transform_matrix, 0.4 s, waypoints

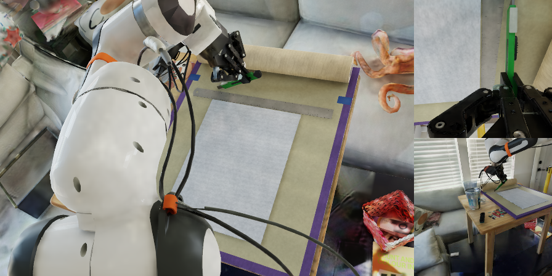R 707 -45 84, 0 -41 -91, 97 -22 10, 8. Camera 151 -179 724, 51 26 -82, 13 -97 -22
matrix: 0.237 0.972 0.001 0.707 0.884 -0.215 -0.414 -0.045 -0.402 0.099 -0.910 0.084; gripper: 0.008

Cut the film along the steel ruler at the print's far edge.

matrix: 0.228 0.973 -0.034 0.701 0.884 -0.222 -0.412 -0.063 -0.408 0.064 -0.911 0.079; gripper: 0.000
